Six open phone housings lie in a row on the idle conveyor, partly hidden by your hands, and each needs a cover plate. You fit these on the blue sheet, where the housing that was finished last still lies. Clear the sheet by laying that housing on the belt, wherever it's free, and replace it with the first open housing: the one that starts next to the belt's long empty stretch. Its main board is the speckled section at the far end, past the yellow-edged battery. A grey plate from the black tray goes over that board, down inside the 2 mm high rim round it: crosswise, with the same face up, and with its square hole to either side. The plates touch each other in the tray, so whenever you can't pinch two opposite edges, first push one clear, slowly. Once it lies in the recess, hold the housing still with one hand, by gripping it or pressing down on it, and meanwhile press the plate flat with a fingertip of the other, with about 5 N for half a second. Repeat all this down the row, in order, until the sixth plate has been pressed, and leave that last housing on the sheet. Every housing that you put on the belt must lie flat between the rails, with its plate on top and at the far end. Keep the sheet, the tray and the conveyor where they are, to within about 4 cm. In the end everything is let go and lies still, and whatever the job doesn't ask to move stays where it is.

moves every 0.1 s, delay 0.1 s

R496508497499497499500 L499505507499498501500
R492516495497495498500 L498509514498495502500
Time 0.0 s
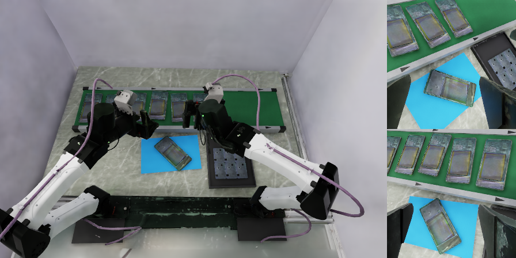C560 R506676373467542585594524524087 L465677369555537575583472452087

R487529491495490496500 L497517524497491504500
R482536489495487494500 L496519533498488506500
R481535490495487494500 L495515534500488505500
R477534489496485494500 L495511539501486505500
R474532488498484495500 L495508542503485505500
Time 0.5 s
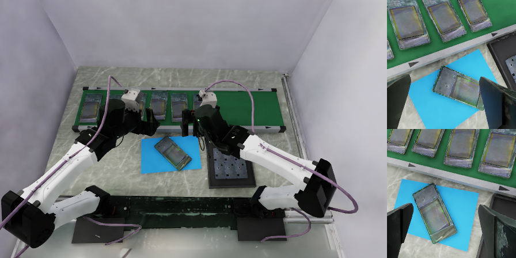C560 R504690369464553577593518531087 L463689377544549575590476463087

R472533486498482495500 L495507545503484505500
R471535485499481494500 L495505548504484505500
R471534486499481494500 L496502550505484505500
R471532486500482494500 L496500550505484505500
R471532486501481493500 L496502550505484505500
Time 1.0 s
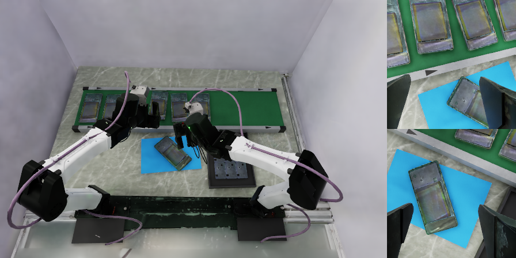C560 R497708363456563564587511549087 L461702392523559577597487481087

R471533486502481493500 L495504550505483506500
R473531488503482493500 L495503547505484506500
R476527490503484495500 L495502540505486505500
R478521492504486497500 L496499533506489503500
R481516494504488498500 L497496527506491502500
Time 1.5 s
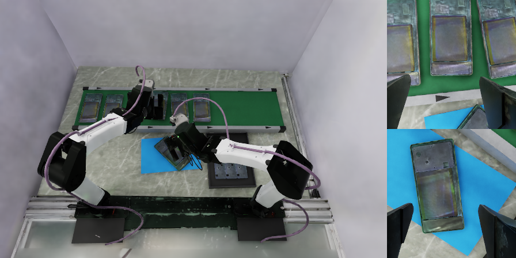C560 R492721359454570555578503562087 L460710403508562578600496493087

R482513495504490499500 L499493524506492501500
R485507496504492500500 L500490520506493500500
R488506498504494501500 L500490517506495499500
R490505498503495502500 L500491513506496498500
R490506499503496502500 L501492513506497498500
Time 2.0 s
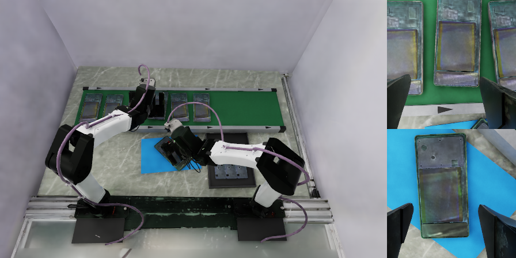C560 R490725358452570553574500567087 L459712406503562578600499497087

R491505498502496502500 L501494512506497498500
R491505499502497502500 L501497510505497499500
R491505499503497502500 L500500508504497499500
R491505499503497502500 L499502507504497499500
R492504499502497502500 L499502506503497500500
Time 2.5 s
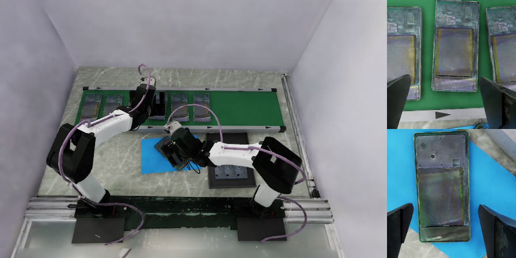C560 R489729358452570552574500568087 L460712408503560580600498498087

R492500499502497502500 L498501505503497500500
R491497499503498502500 L498500504502497500500
R492497499503498502500 L498499504503497500500
R492497499503498502500 L498499504503497500500
R493497500502498502500 L499499503502498500500
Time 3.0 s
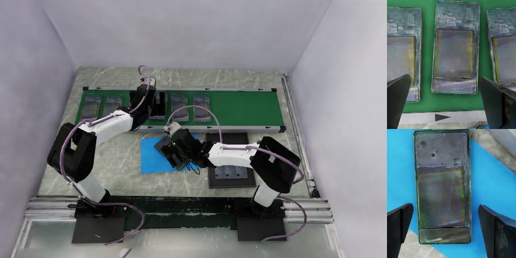C560 R489729358451570552573500568087 L459712409502559581600498499087

R494498500
R497499500
R498499500
hold
hold
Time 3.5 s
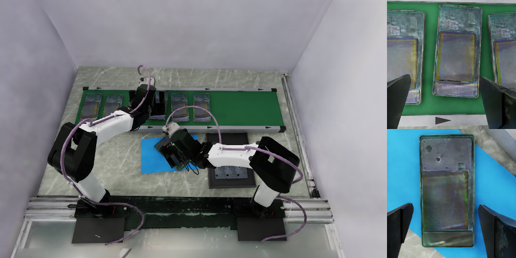C560 R487729358449568553572500569087 L459712409501558581600498501087

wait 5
R501503500
R501507499499500498500
R502510499
R502512499498500497500
R502509499
R502507499499500498500
R502507499
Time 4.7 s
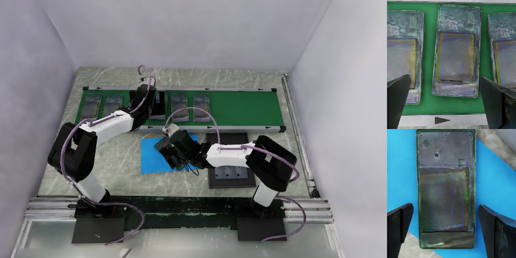C560 R488732357451570551572499569087 L459712409501558581600498500087

R501507499499500498500
R502509499
R502509499499500497500
R501506499
R501504499
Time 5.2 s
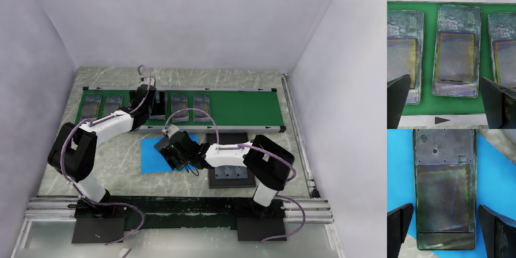C560 R488734357453572551572499569087 L459712409501558581600498500087

hold
hold
hold
R500501500500500500476
R500501500500500500476
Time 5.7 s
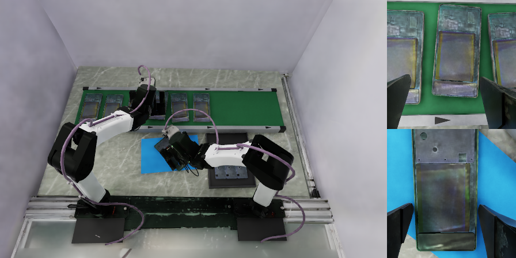C560 R488735357453572550572499570081 L459712409501558581600498500087

R501501500500500500482
R501501501500500499483
R501500501500500500483
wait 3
R499492502
R497483504
R497469504
R497454504
R497447504
R499437508501502503490
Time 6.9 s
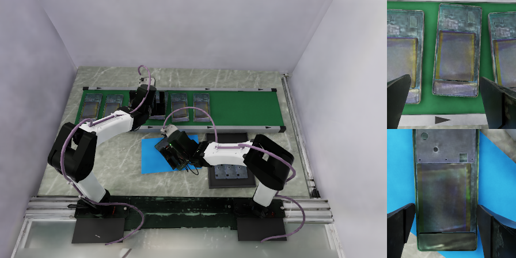C560 R489731357456576548571497570080 L459712409501558581600498500087

R502432511502503505490
R506432513502504505490
R518440518502507504490
R527448524502509504490
R534455528502511503490
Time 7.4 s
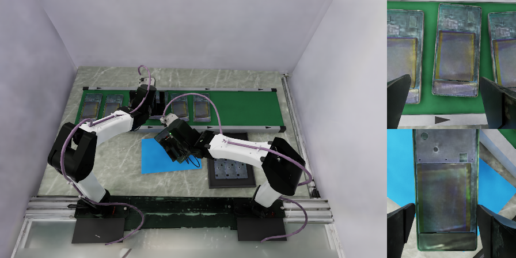C560 R492715361457575551574497567080 L459712409501558581600498500087

R525464521502508504490
R524466522502508505490
R524467524503508506490
R529466529503509506490
R522467524504507506490
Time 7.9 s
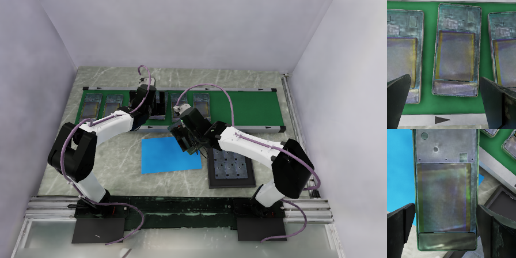C560 R504713369466577554582496557080 L459712409501558581600498500087

R523468525504508506490 L506500501
R523469524505507506490 L512500501
R528468529505509507490 L517500501
R522468525505508507490 L513498503
R524469526505508507490 L519495504502497499500
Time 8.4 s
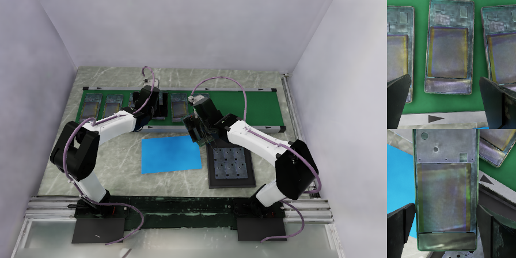C560 R517711378474577558589496546080 L464714408504560580600498497087

R523469526505507506490 L524494505502496499500
R527469530506508506490 L533494506502495500500
R521468526506507506490 L525495505502496500500
R522470527506508506490 L524496504502495500500
R522471527506507505490 L525497504502494501500
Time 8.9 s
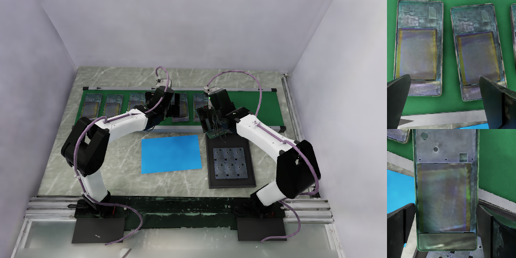C560 R528710385480577560593496535080 L477714408506560580600497494087

R527472531506508505490 L534496505502494501500
R523474528506507505490 L528496505502495501500
R525477529505508504490 L528497503502495501500
R524480529504508504490 L525497504502493501500
R528481533504509503490 L533496506502493501500
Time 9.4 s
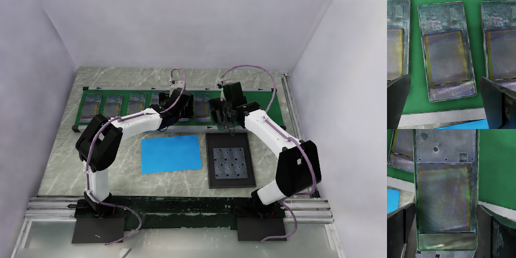C560 R538708392486576563597496525080 L491715409506559580600497495087

R522480528504507503490 L525497505502494501500
R526482529505508503490 L527498501501495501500
R526484529505507503490 L525499501501494502500
R530486533505509503490 L532498505502494501500
R523485529505507503490 L524499504502494501500
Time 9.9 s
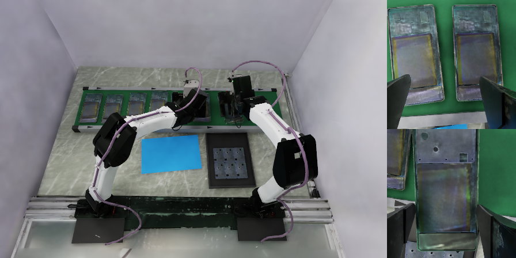C560 R550709400493577563599497515080 L506714410505559581600496496087

R524488531506507503490 L519503501501495502500
R522491532508507503490 L514503501501494503500
R523494535508507503490 L516501505501494502500
R517491532509506503490 L511500504502495502500
R514492528509505503490 L504503501501495502500
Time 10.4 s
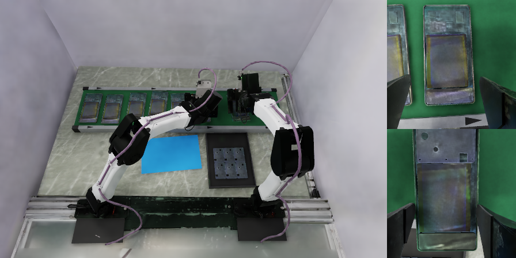C560 R560716406500579561600496504080 L517716410506559581600496496087

R507490526510503503490 L496505501501495503500
R504492524511502503490 L495504504502495502500
R504495521509502503490 L495503505503495502500
R502497516508501503490 L495503504503496501500
R502499513506501503490 L495503504503496501500
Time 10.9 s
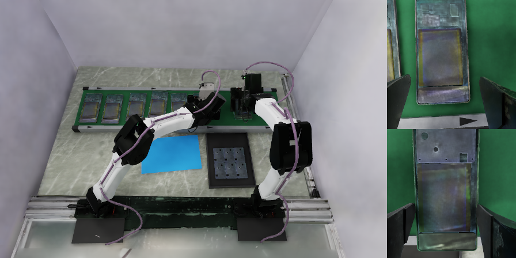C560 R562718410501577564600497502080 L518719409504560580600498497087

R502499511506501503490 L496504504503496500500
R501497510506501502490 L496505504503496501500
R501497510506501502490 L495505504503496501500
R501497510506500502490 L495505503503496501500
R501497510506500503490 L495503503503496501500
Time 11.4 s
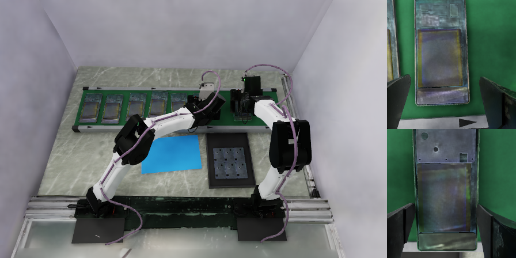C560 R562721411501576565600497502080 L518720409504560580600497497087

R501495509505500503490 L494503503503496501500
R500493509505501503490 L494503503503496501500
R501490510505501502490 L495503503502496501500
R500490510506501502490 L496501502502497501500
R500490510505501502490 L498500501
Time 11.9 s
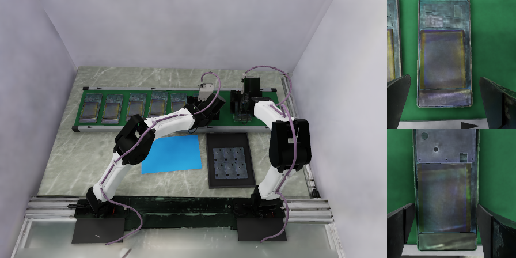C560 R562722411501576565600497502080 L516721410501558581600498500087

R500490510505500503490
R500490508505500502490
R500491507504500502490
R500493505503501501490
R499494503
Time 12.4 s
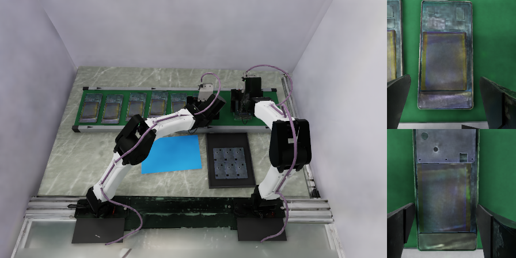C560 R563721413501574567600498501080 L516721410500557582600498501087

R500495502
R500495501
R500495501
R500496501
R499496501
R499496501
R499496501
R500496501
R500496501
R500496501
R499496501
R500501501 L502502498499501500500
R500506501 L504504497
R500512501 L504507497498502501500
R500518500 L503509496
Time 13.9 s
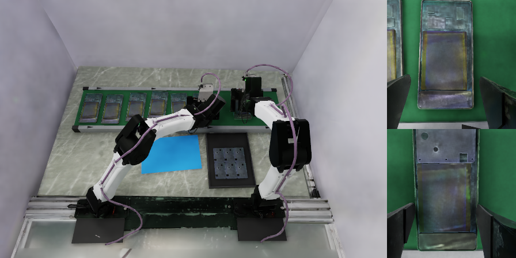C560 R563721413501573568600498501080 L517721410500557582600499501087

R500523498 L502511497498501502500
R501530495 L501514498497501502500
R501531493496500500490 L501515498497501502500
R501529492495500500490 L501516498497501502500
R501527493495499500490 L501515498497501502500
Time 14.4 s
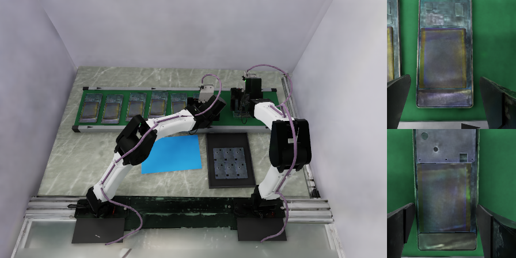C560 R562721415500570571600499501080 L517723409500558581600500500087

R501526492495499500490 L500514498497501502500
R501527491494499499490 L501513499498501502500
R501527490494500499490 L501511499
R502525490494500499514 L501510499
R501517493496500499507 L501509499
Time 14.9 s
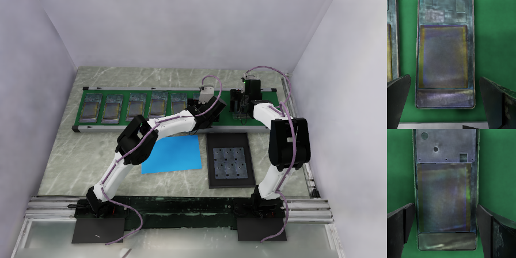C560 R562726413500573569600499501080 L517724409499559581600501500087

R501505498499500500506 L501508499
L501508499
R501502497 L501508499
R501503496 L501505499
R500503496 L501502499
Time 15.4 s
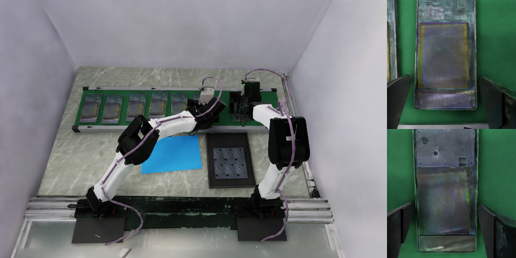C560 R563727414500572570600499501086 L516726409499559580600502500087

R500503496
R500494496 L501498500
R500484496
R499471489498497499500
R498456485499494500500 L500498500
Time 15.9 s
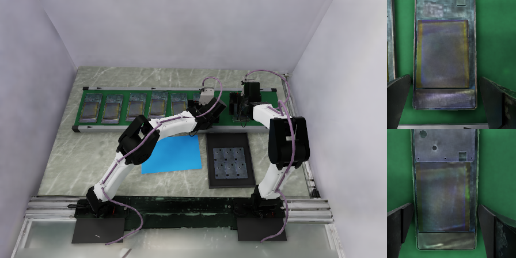C560 R563728412501575566600499501086 L517727409499560580600502500087

R497451488502494500500 L500498500
R496454479503489500500
R495466470502486499500 L500498500
R493479457499482499500
R495490462498485499500
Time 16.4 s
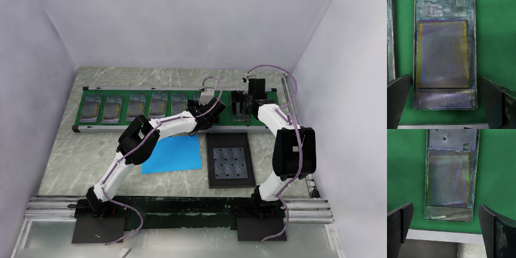C560 R562715402492574567599499512086 L517727409499560580600502499087

R494495459497484499500
R494497459497483499500
R493498450496481498500
R492495447497479498500
R491494447497479498500
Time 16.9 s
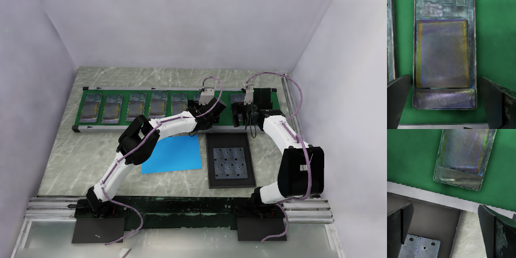C560 R560714388482576562596499528086 L517727409499560580600502499087

R491497446497478499500
R491500445496478499500
R491502444495477498500
R491502445495478498500
R490502444495476498500
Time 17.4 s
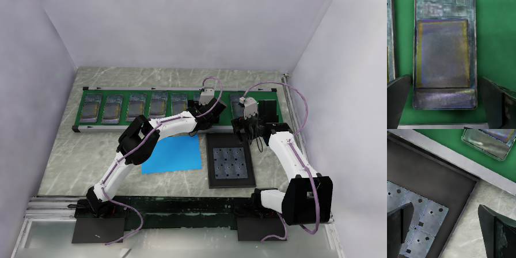C560 R559713371471578556587498548086 L517727409499560580600502499087

R489504443495475498500 L501498501
R489504451495477498500 L501498501
R488505452494476498500
R488506453493474498500 L500498501
R485507453493470497460
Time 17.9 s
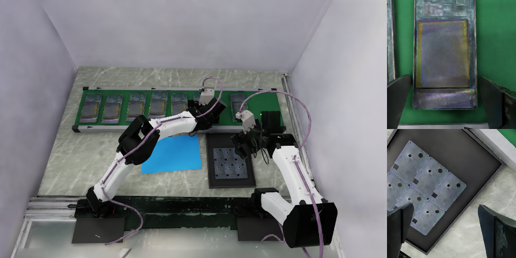C560 R557712356462580546574497567086 L517727409499560580600502499087

R483507453493468497460
R482507456494467497460
R483506458494467497460
R484506459495467497460
R484505459495467497471
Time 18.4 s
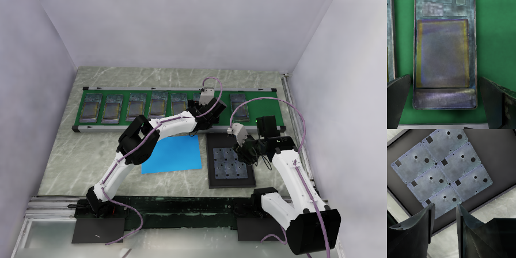C560 R553714345454584528548497588005 L517727409499560580600502499087

R485505460495468497495
R486506460495468497500
R487510460496469497500
R488514460496469497500
R491520465496474497500
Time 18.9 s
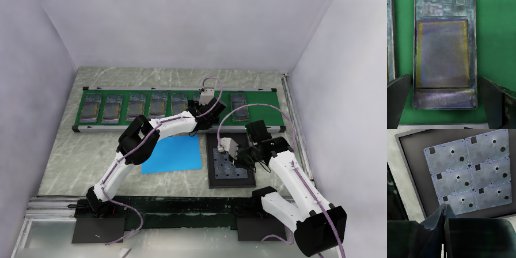C560 R548716335452587509513497599000 L517727409499560580600502499087

R494521472496481498500
R497520479496486499500
R497515486498490500500
R496511492500492501500
R495510494500494501500
